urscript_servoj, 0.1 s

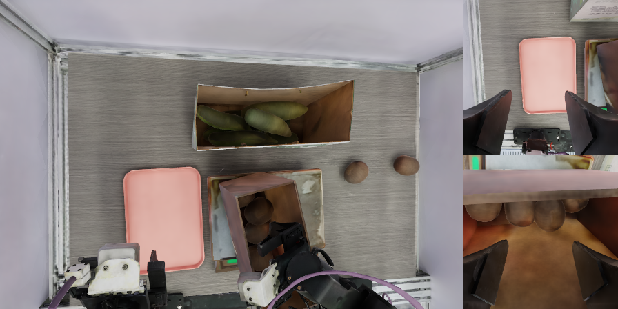R joints 50 117 143 -93 -11 -53, 256 13 276, 8 42 -91, 96 22 19, 77. L joints -6 86 128 -89 -3 -4, 285 289 380, 66 0 -75, 0 -100 0, 65. Camera 455 204 852, -1 -17 -99, 0 -99 17
servoj([0.8771, 2.0497, 2.4942, -1.6287, -0.1938, -0.9183]) # right
rq_move(30) # right
servoj([-0.0972, 1.5078, 2.2272, -1.5599, -0.0570, -0.0614]) # left
rq_move(66) # left

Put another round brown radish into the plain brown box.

servoj([0.8768, 2.0416, 2.4990, -1.6265, -0.1978, -0.9132]) # right
rq_move(29) # right
